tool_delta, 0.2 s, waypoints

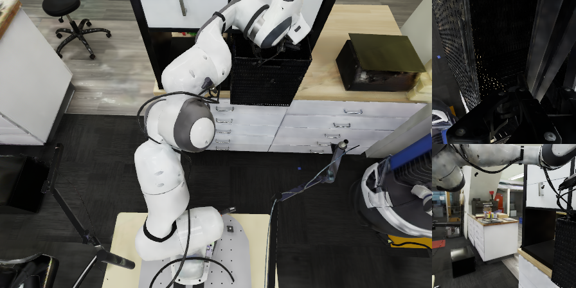R 259 648 789, 20 86 47, 5 -48 87, 27. Camera 1047, 0 89 45, 100 0 0

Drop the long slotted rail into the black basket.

R522502533501502498473
